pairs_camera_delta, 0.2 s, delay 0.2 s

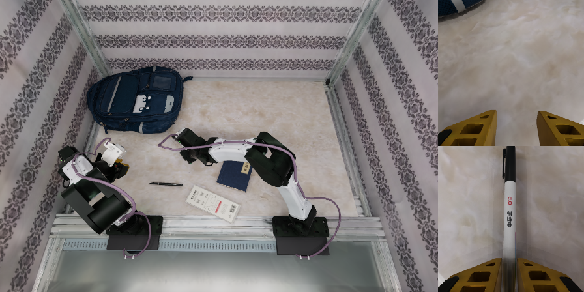R -129 20 1043, -39 -2 92, 74 -60 30, 9. L -373 70 956, 39 -11 92, 80 54 -27, 29. Camera 954, 0 -49 -87

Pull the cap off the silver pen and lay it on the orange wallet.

R: position x=-8 y=+49 z=-47 rotation rx=-0.3 ry=-20.9 rz=-31.2 grip=-9 | L: position x=+72 y=+8 z=-5 rotation rx=-1.5 ry=+16.8 rz=+28.3 grip=+1
